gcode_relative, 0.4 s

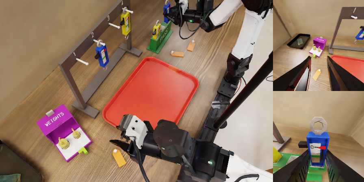R 409 -395 137, 98 2 -22, 6 -99 16, 36. L 249 287 246, 93 15 -34, 16 -99 0, 39. Camera 110 415 794, 26 -44 -86, -86 -51 0

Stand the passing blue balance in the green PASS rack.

T1 G91 G1 X-0.3 Y0.1 Z-2.4 A0.5 B0.1 C-0.4 S25.4
T2 G91 G1 X0.0 Y0.0 Z0.0 A0.0 B0.0 C0.0 S39.4
